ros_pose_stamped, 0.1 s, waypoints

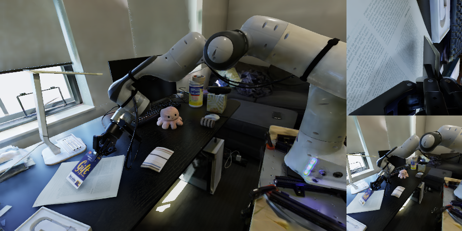R 711 368 72, -2 86 -51, 4 51 86, 2. Camera 152 619 502, 50 -75 -43, -84 -53 -5
pose: {position: {x: 0.7115, y: 0.3682, z: 0.0718}, orientation: {x: -0.012, y: -0.870, z: -0.493, w: 0.017}}
gripper: {position: 0.0023}

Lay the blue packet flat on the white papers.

pose: {position: {x: 0.7112, y: 0.3779, z: 0.0629}, orientation: {x: -0.012, y: -0.875, z: -0.484, w: 0.022}}
gripper: {position: 0.0004}
